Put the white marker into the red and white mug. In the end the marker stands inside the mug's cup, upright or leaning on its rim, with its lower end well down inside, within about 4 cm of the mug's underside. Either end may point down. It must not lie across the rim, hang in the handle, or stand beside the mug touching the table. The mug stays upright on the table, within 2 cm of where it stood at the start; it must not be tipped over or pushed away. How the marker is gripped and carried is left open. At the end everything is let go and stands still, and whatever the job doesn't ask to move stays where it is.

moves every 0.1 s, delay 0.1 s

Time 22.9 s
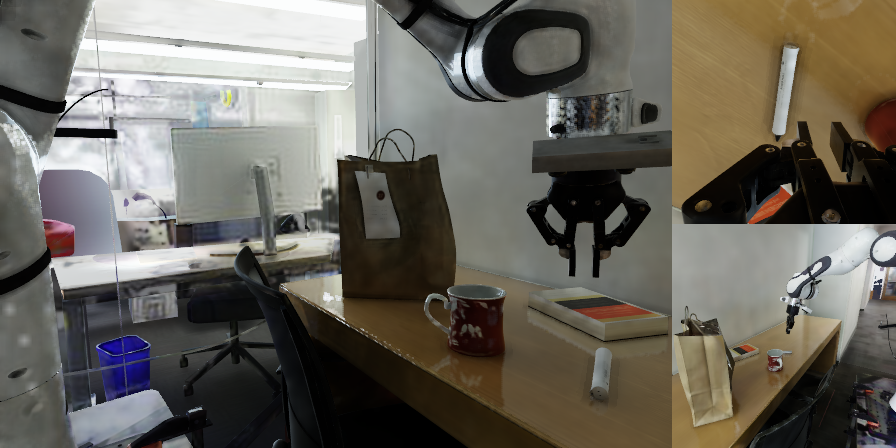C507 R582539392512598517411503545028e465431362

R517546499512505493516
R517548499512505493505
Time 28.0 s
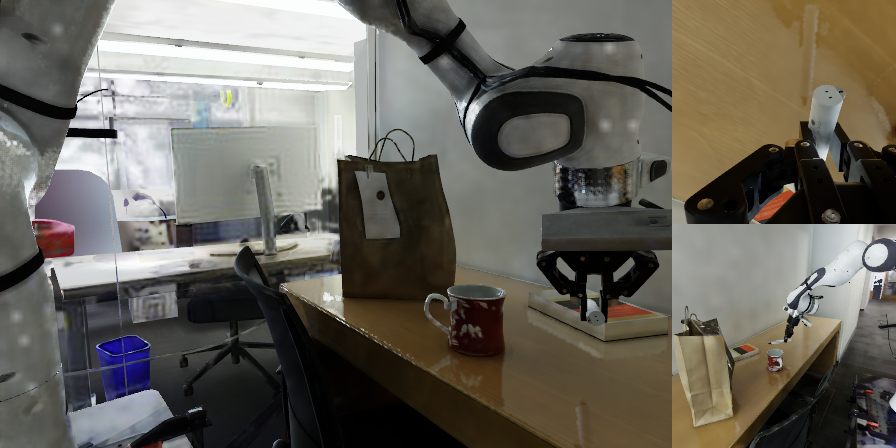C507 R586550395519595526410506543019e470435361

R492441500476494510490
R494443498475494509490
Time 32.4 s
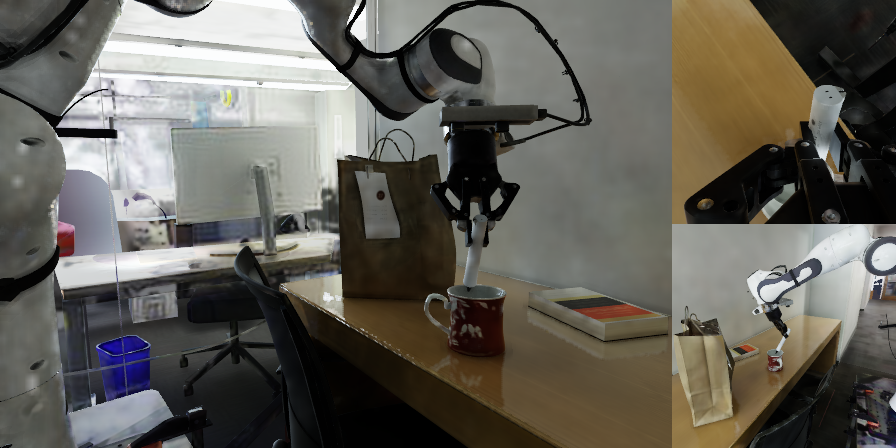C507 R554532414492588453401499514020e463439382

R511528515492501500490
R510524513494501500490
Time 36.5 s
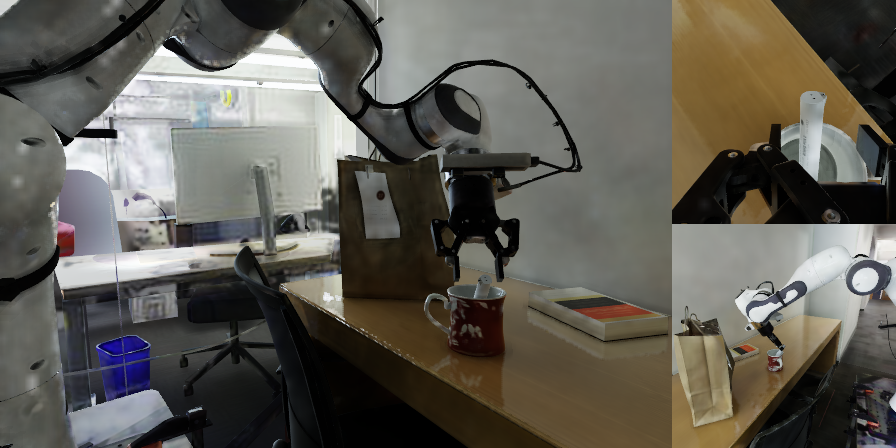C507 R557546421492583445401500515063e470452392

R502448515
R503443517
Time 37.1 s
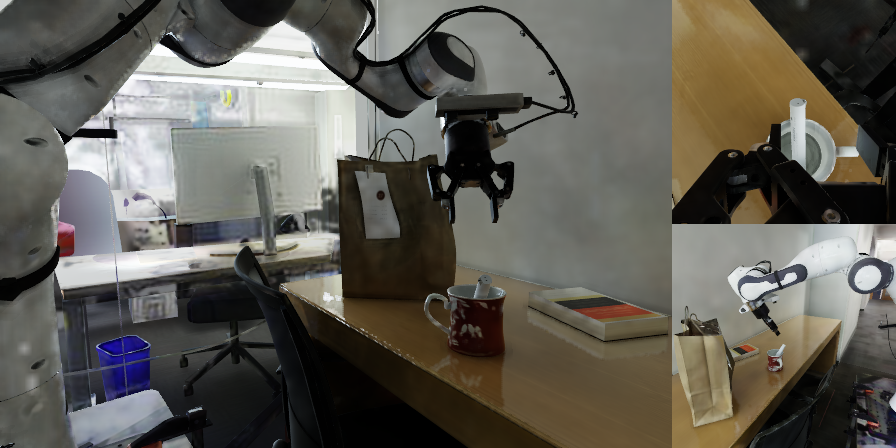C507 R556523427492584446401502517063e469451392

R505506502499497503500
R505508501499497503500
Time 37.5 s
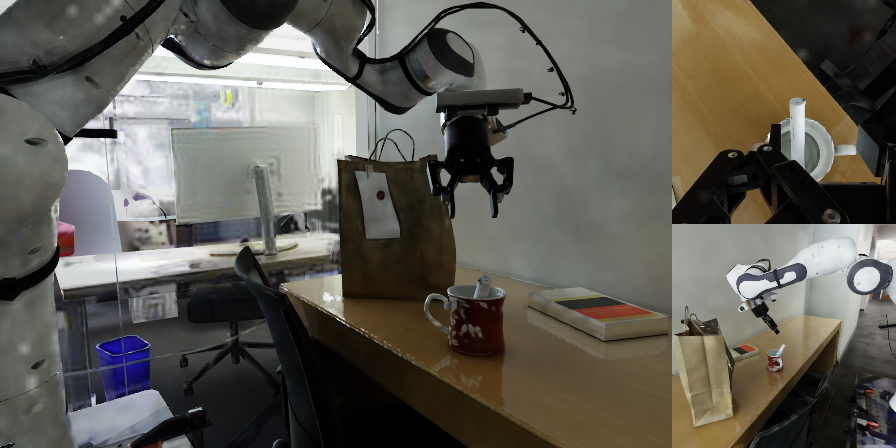C507 R557522427492583445401501516063e469452392

R504503500
R504501500
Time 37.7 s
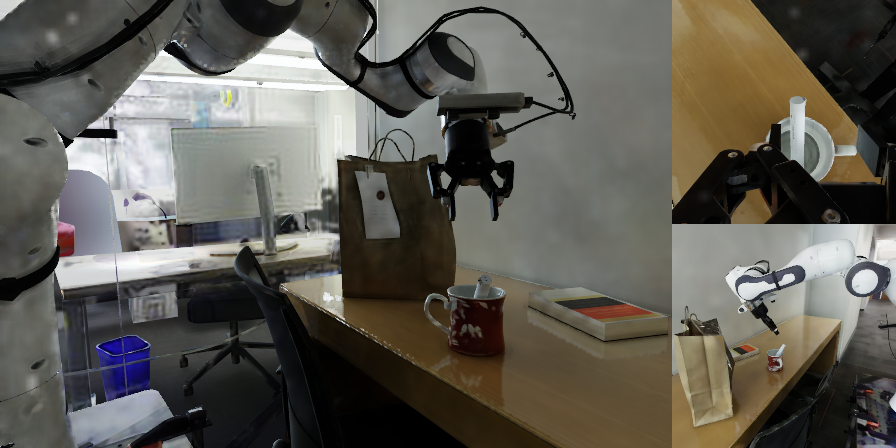C507 R557523428492583445401500515063e470454393

R502499499
hold
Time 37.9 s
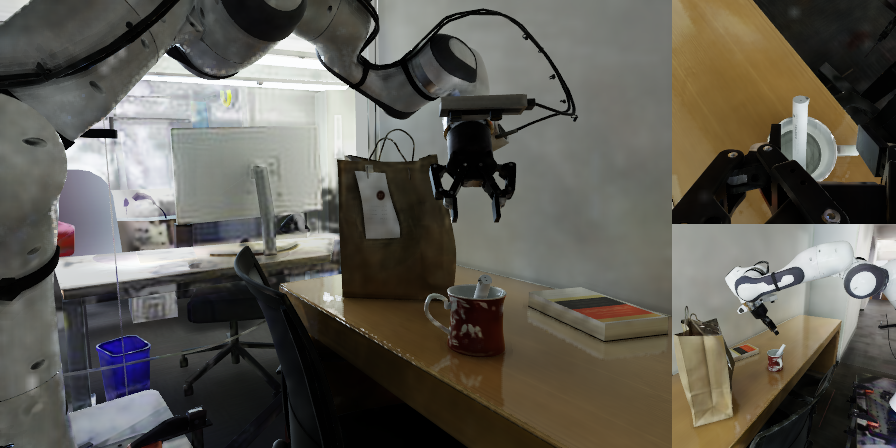C507 R558524428491583444401500515063e471455393

R498499500
R497500501
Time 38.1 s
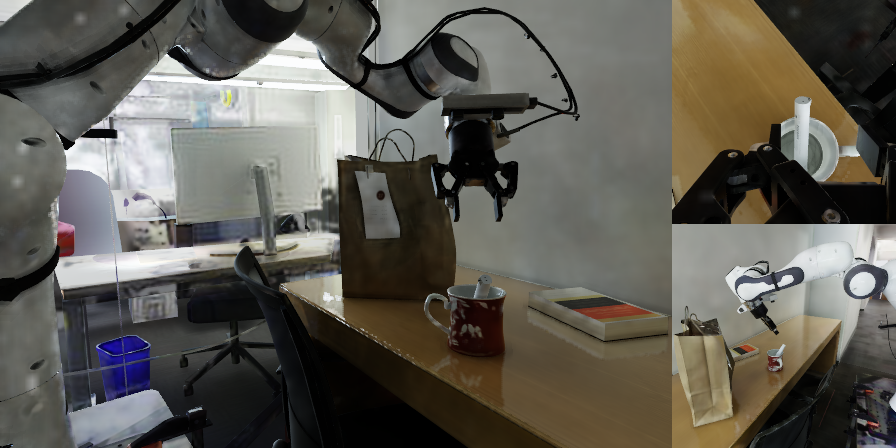C507 R558523427492583445401500515063e471455393

R497500501
R497500501
R497500501
R498500500
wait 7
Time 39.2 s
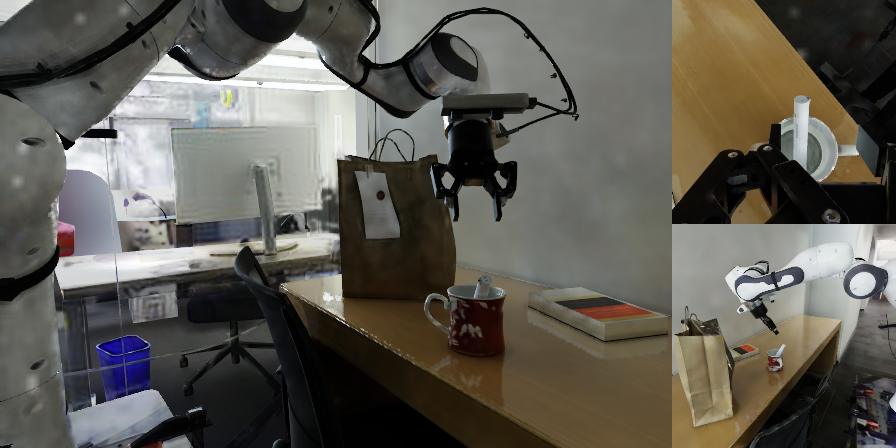C507 R558523428491583445401499514063e471455393

hold
hold
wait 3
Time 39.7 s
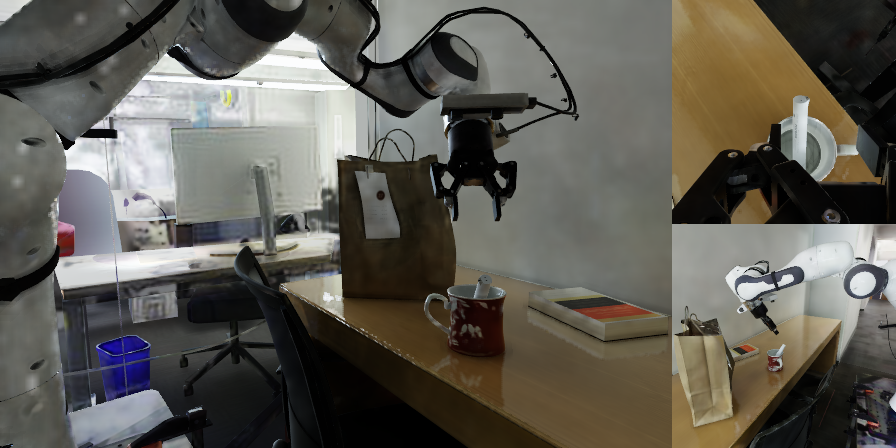C507 R558523428491583445401499515063e471455393

done
